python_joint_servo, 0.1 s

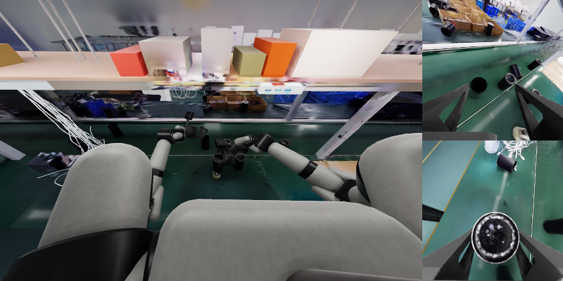R joints -16 40 -37 -117 -7 21 -71, 422 21 170, -19 68 -71, 97 26 -1, 61. L joints -1 20 0 -111 25 48 -29, 614 122 208, 66 -62 -42, -52 -78 34, 89. Torso joints 701. Base. Camera 63 58 673, 71 0 -71, 1 -100 1
right.servo_j([-0.275, 0.690, -0.653, -2.044, -0.116, 0.370, -1.236])
right.gripper.move(0.061)
left.servo_j([-0.015, 0.341, 0.002, -1.944, 0.434, 0.837, -0.512])
left.gripper.move(0.089)
torso.move(0.701)
base.move(0.000, 0.000, 0.000)

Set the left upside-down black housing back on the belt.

right.servo_j([-0.246, 0.662, -0.663, -1.986, -0.149, 0.314, -1.225])
right.gripper.move(0.020)
left.servo_j([-0.098, 0.343, -0.109, -1.877, 0.321, 0.881, -0.434])
left.gripper.move(0.090)
